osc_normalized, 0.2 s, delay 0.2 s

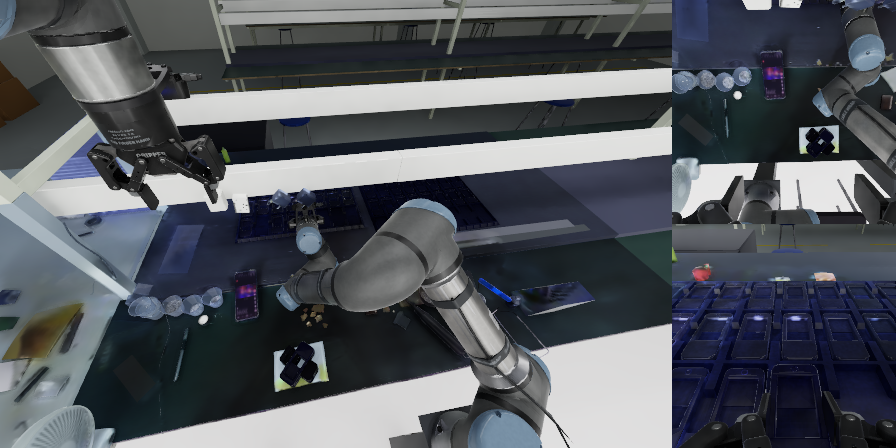R 780 9 44, 85 1 -53, 1 -100 0, 46. L 377 190 518, -1 0 -100, -1 -100 0, 88. Camera 54 0 786, 67 -11 -74, -16 -99 0

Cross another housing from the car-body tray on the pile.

[-0.313, 0.159, 0.004, 0.001, 0.000, 0.103, 0.55, 0.000, 0.000, 0.000, 0.000, 0.000, 0.000, -1.00]
